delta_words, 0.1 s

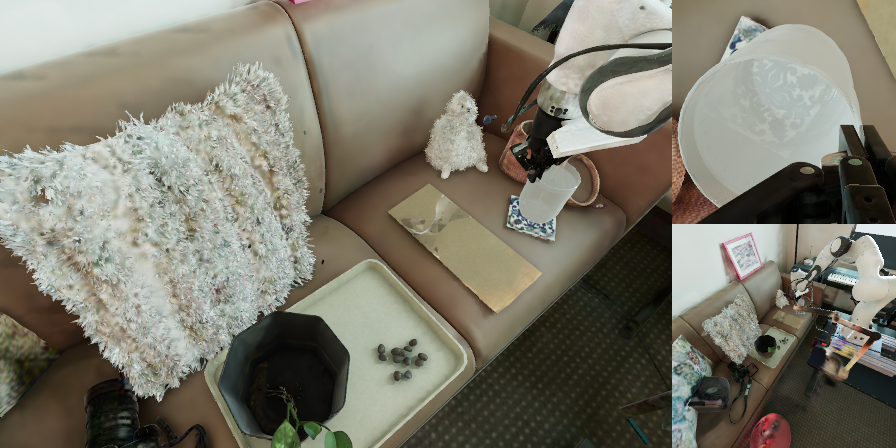R 407 523 546, 14 99 3, -98 14 -12, 6. Camera 697, 1 78 62, 100 -2 0

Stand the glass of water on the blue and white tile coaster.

R right 31 down 18 away 26 tipnear 1 close 6
